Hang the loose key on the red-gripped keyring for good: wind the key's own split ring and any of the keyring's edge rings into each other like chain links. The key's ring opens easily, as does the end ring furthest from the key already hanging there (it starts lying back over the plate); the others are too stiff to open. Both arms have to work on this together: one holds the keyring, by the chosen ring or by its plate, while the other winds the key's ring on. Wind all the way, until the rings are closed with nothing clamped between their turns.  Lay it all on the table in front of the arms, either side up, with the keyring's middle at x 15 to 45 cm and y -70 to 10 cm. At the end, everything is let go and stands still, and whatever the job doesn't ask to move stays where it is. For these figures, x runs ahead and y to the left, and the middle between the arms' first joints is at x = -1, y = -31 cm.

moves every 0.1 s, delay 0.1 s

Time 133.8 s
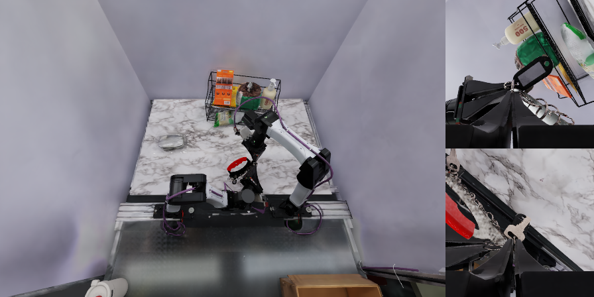C560 R542693343483598486570522568003 L545696335557511582448582525002

R513509490489496487498 L510506494
R512506490493497490498 L508504495
R511503491495497492498 L508501496
R511503492496497492498 L508501496
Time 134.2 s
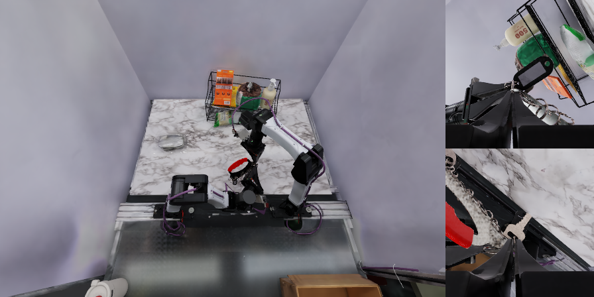C560 R542695343488597480570523568003 L546697334557512582447581525002

R511503492496497492498 L507501496
R510504492496497493498 L506502497
R507504494496498494498 L503502498
R505503496497499496498 L502501500
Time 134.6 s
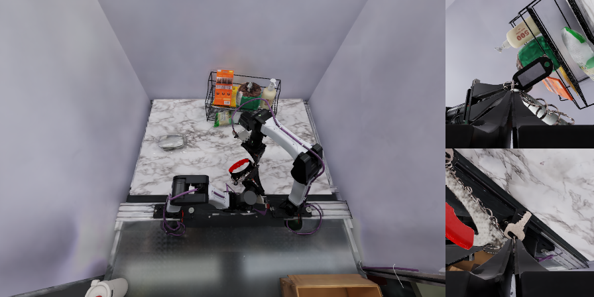C560 R544695341493597478569521569003 L547698333557512581447581525002

R504501497498500497498
R503500497 L501498500
R502499497 L500497500
R502499498 L500497501
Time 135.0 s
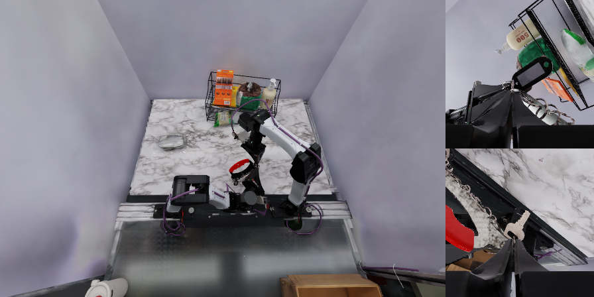C560 R544696341494597477570520569003 L547698333558513581447581525002

R502499498 L500497501
R502499498 L500498501
R501499498 L499498501
R501499498 L499498501
R501499498 L500498501
R501499498 L500498501
R501499498 L500498500
R501499498 L500498500
R503501496
R504502494 L500498500
R504502494 L500498500
R504502494
R503502495 L500498500
R503501495 L500498500
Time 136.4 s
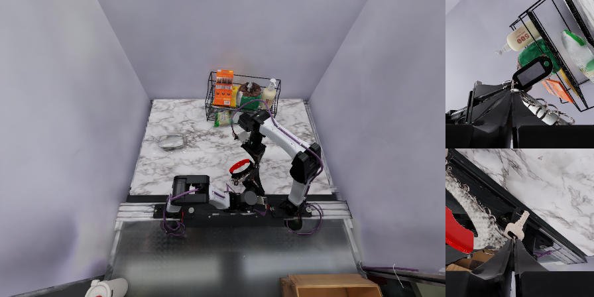C560 R545696341496597476570520569003 L548698333559513580447581526002

R502501496 L499498500
L498498501
L497498503
L497498503
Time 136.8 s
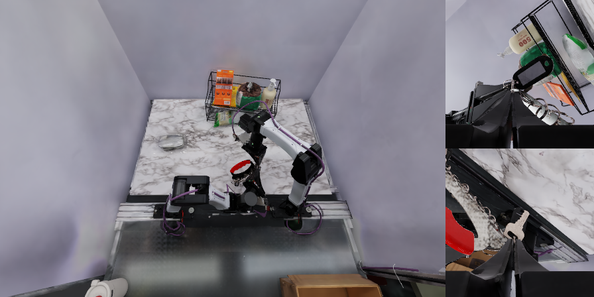C560 R546696339496597476570520569003 L549698332560513579448581526002

L497498503
L497498503
L497498503
L497498503
L497498503
L497499503
L498499503
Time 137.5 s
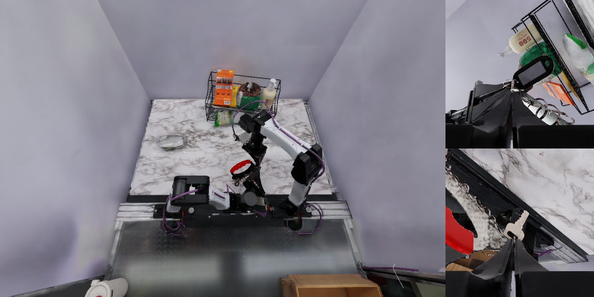C560 R546696339496597476570520569003 L548698332560513579448581526002

L498499502
L499499502
hold
hold
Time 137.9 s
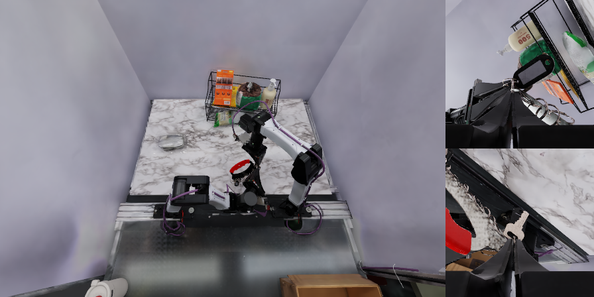C560 R546696339495597476570520569003 L548698332559512580448581526002

hold
R499500501501500501514
R499500501501500501510
R499500501501500501508
R497499499 L502500499
R496499499 L505501496500503501499
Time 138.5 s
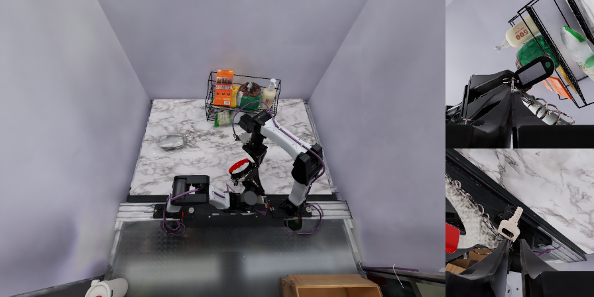C560 R547697340497597477570518569012 L547698333556512582447581525002

R496499499 L505501496500503500499
R496496500504501508500 L505500496497503498499
R495494502510503513500 L505500495495502496499
R495491503515504518508 L505499496493501494499
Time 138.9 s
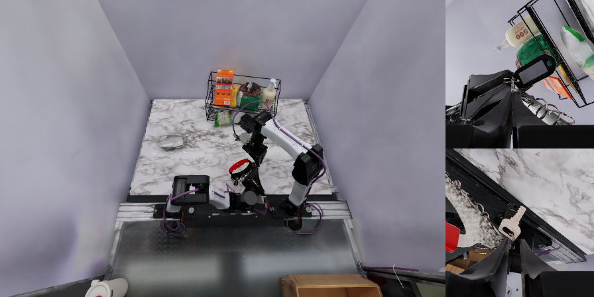C560 R547697340495598479570518569012 L547698333556512582447581524002

R493488505518505521508 L504499496492500492499
R491490506518505522507 L504501495491500492499
R491494513520506521500 L503503495490500492499
R492498521523507520500 L502503494490500493499
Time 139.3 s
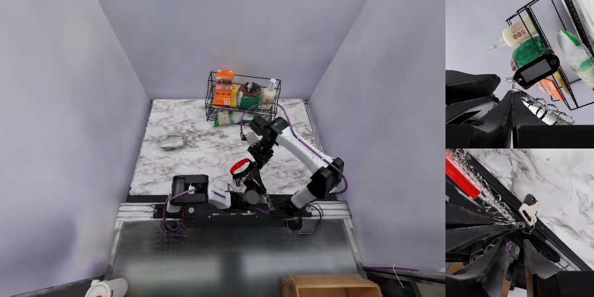C560 R548692334476597490568524569020 L548696334556512582453586519002

R493498525525508519500 L501502494490500492499
R494497527526509520500 L502502494490500492499
R493495528527509520500 L502502493490500492499
R494494529527509520500 L502503493490499492499
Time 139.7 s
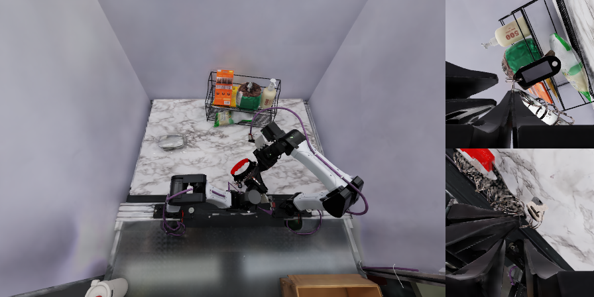C560 R549692332457590509568526569020 L548696334556515582461591511002

R493492529528509520500 L501503493490499492499
R493491529528510520500 L501502493490499492499
R494489529528510521500 L500502493490499492499
R494488529527510521500 L501500493491499492499
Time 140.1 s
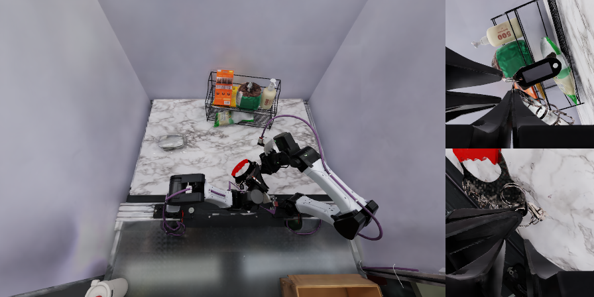C560 R550693331442576528567525570020 L548696334555518582466594502002

R495488528527510521500 L501498492491499491499
R495488527526510520500 L502496492491499490499
R496488526526511520500 L502494493490499489499
R497486525526511521500 L503491493490499487499
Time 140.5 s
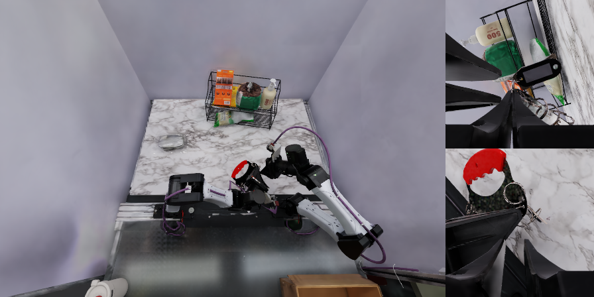C560 R550693331431556545566525571020 L548698334553521582470595495002

R498486524525511521500 L503490493490499487499
R497484523520509516500 L504490493493500488499
R496477523516507511500 L504494492495501492499
R497473525513507507500 L501501493496501497499
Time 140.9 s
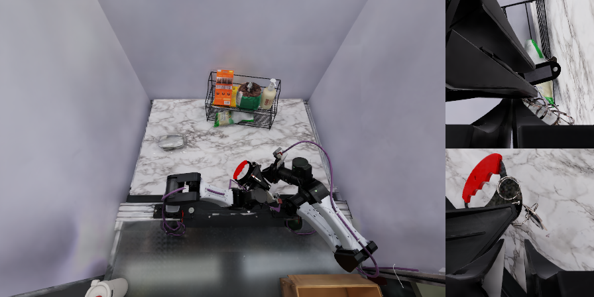C560 R550696331426540554566525571020 L548694334554520582481597489002

R498475524511507505500 L502504493497502499499
R499476524511507505500 L502504492497502499499
R499477523511507505500 L502504493
R499478522510506504500 L502502495
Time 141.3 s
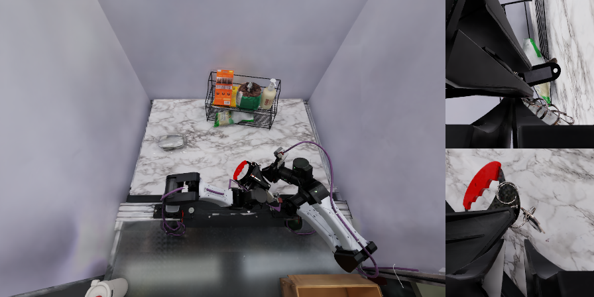C560 R550695332427538557567525570020 L548695334553521582482598487002

R499481518509504503500 L502501496
R499484513508503503500 L502500496
R499485509507501503500 L502499496
R499487505506501502500 L502499497
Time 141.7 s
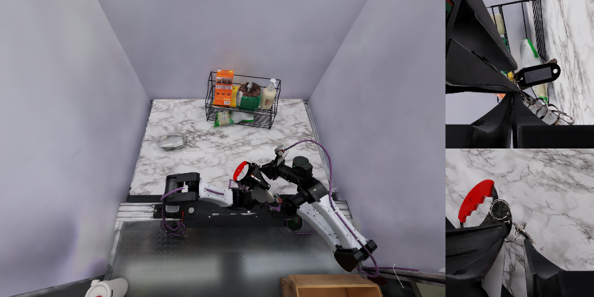C560 R550693335428535560568524569020 L548695334553522582482597486002

R498487505506500502500 L502499497
R499489504505501502500 L502500497
R500490504504501501500 L503500497
R500492503503501501500 L503501497
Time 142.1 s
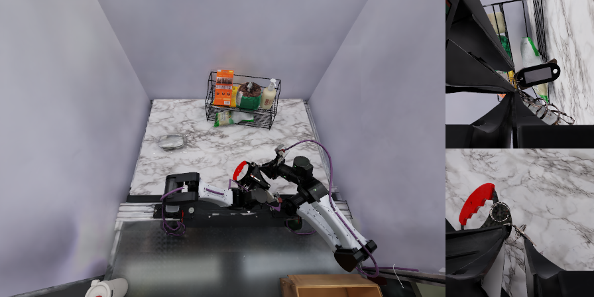C560 R549692336427533560568523569020 L547695334553521582483597486002

R500495501 L502500497
R500502496 L498500503
R501507494496499498500 L495499508501497500499
R501508494496499498500 L495499508501497500499
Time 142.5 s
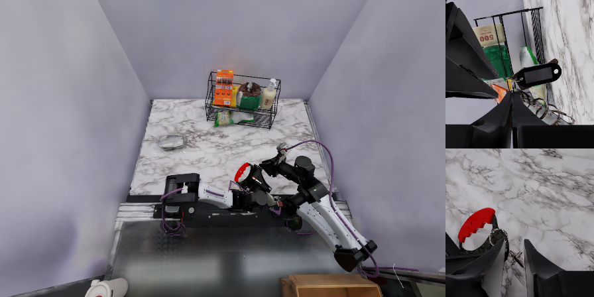C560 R549688338428527564569520569020 L550696331557522579482597486002

R501509494496499498500 L496499506501497500499
R501509495496499498500 L496499505501497500499
R501508496497499498500 L496499505501497500499
R500506497498499499500 L496499504
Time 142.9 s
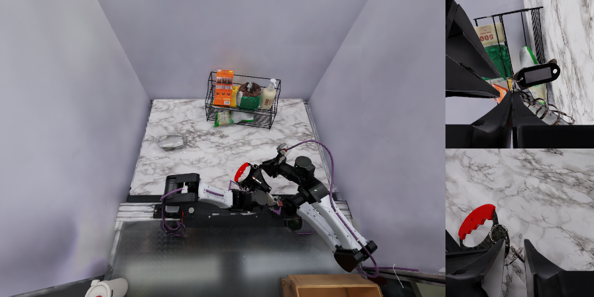C560 R550689337428530563569521569020 L549696331556522579482597486002

R499503498 L497499503
L498499501
hold
hold
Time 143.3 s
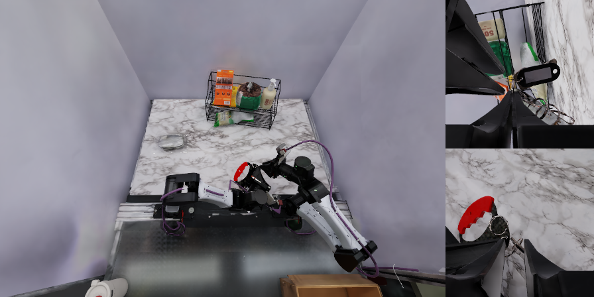C560 R550690337428531562569522569020 L549695332555522581482597486002

hold
hold
R500501501500500500492
R501502502500500500492
R500503502500500500494
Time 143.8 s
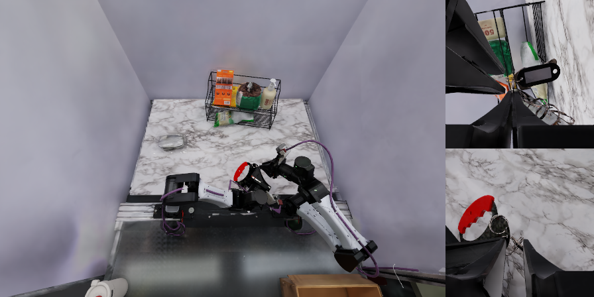C560 R550690337428531562569522569013 L549695332555522581482597486002

R500504503
R499504502
R500504502
R500504502
R500504502
R500504503
R500504502
R499503501
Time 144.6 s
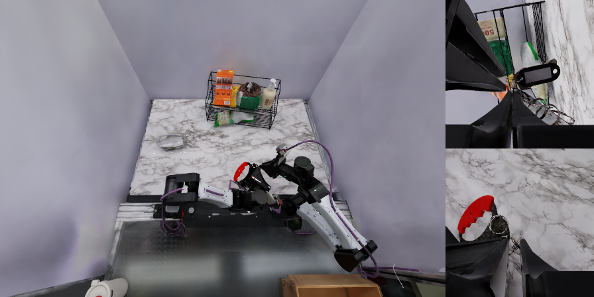C560 R550690337428531562569522569013 L549695332555522581482597486002

R500502501
hold
hold
hold
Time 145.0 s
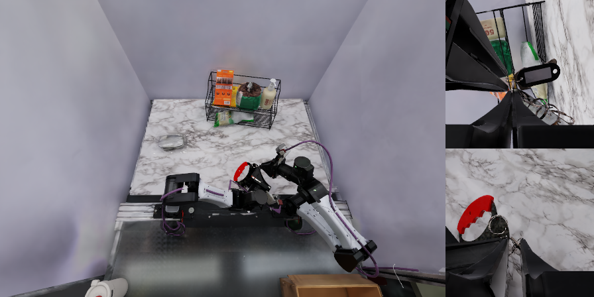C560 R549690337428530562569522569013 L549695332555522581482597486002

hold
R500503500
R500503500
R500503500500500499488
R500501500500500500488
R500500500500500500494
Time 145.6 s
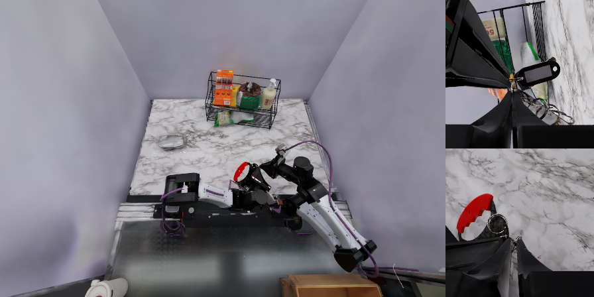C560 R549691337427531562568522570005 L549695332555522581482597486002

hold
hold
hold
hold
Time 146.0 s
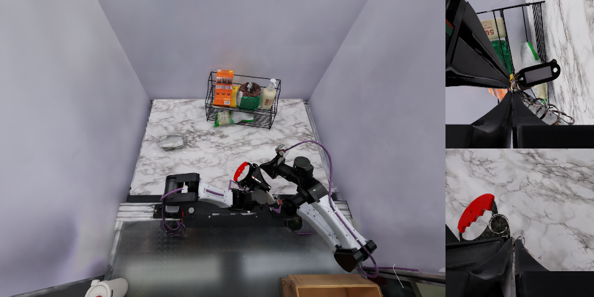C560 R549691337427531561568522570004 L549695332555522581482597486002

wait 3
R499500501497499496497 L500501500502501502499
R498500502493498493497 L500501500503501503499
R498499503490497489497 L500501500504502504499
R499499502488497487498 L500502500505502505499
R500500500488497486498 L501502497506503505499
R500500498488497486498 L502503496506503505499
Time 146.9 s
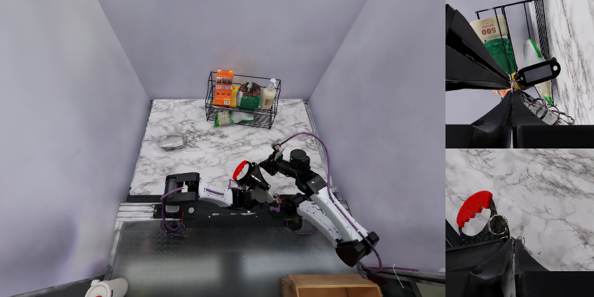C560 R548691339429544555568523569003 L548695334553521582478597489002

R501500498488497486498 L503503496506503505499
R501500499488497486498 L504504496506504506499
R503501498492498489498 L504505495504504505499
R504501497495499492498 L505506495503504504499
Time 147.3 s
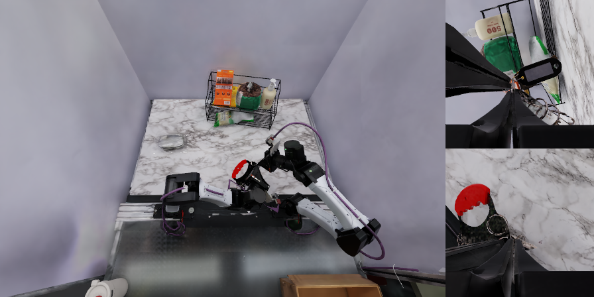C560 R546691340432557546568524569003 L547694334553519583475597494002

R505500496499500495498 L506506494502504502499
R506499496499501496498 L506505494502503501499
R505499497499501497498 L505505494501503501499
R505498497 L505504495
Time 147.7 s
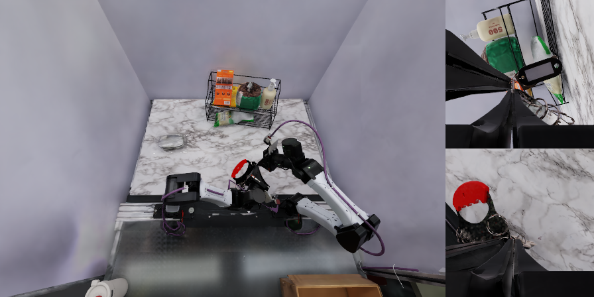C560 R546691340433559546568523569003 L547695334553519582473596495002

R503498497 L503503495
R502497498 L502503497
R501498500 L500504498
R500497501 L500503499
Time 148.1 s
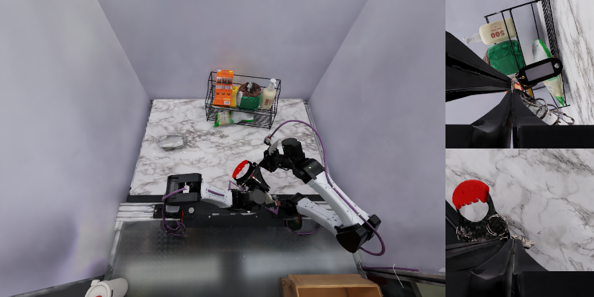C560 R548692338435562545569523569003 L549695333555519581473596496002

R500497502 L499503500
R499497502 L499502501
R499497502 L499502501
R499497502 L499502501
R499498502 L499502501
R499498502 L499502501
R499498502 L499502501
R499498502 L499502501
R499498502 L499502501
R499496503 L499502501
R499494504 L499502501
R499494504 L499502501
R499493503 L499502501
R499493502 L499502501
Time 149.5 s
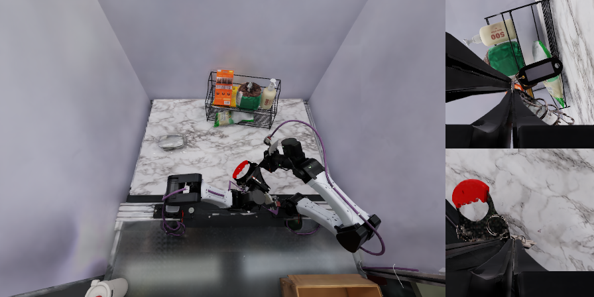C560 R548692338436562544569523569003 L549695333556519581473596496002

R499493502 L499502501
R499493502 L499502500
R498493503 L499502500
R499493502 L499502501
R499494502 L499502501
R499495502 L499502500
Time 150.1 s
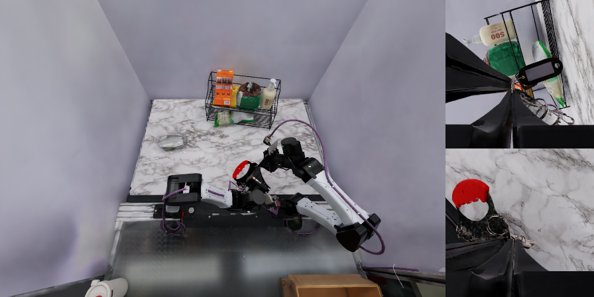C560 R548692338436563543569523569003 L549695333555519581473596496002

R499495502 L499502500
R499496502
R499495502 L499502500
R499496502
R499496502
R499496502
R499496502 L499502500
R499496502
R499496502
R499496502
R500495504
R501495505
R501495505
